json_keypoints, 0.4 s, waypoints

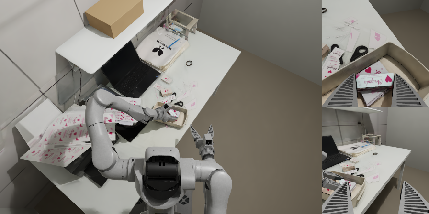R 335 -250 204, 92 2 -38, 2 -100 -1, 119. L 496 -82 51, 40 -53 -75, -80 -60 0, 85. Camera -138 2 1374, 46 1 -89, 2 -100 0
{"right": {"points": [224.6, -252.8, 250.3, 334.1, -180.8, 204.8, 336.9, -319.7, 203.8]}, "left": {"points": [448.3, -18.7, 141.1, 453.8, -113.9, 51.3, 538.1, -50.9, 51.2]}}

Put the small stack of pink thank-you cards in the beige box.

{"left": {"points": [450.6, -18.7, 139.5, 452.4, -118.1, 50.0, 546.3, -46.4, 50.2]}}
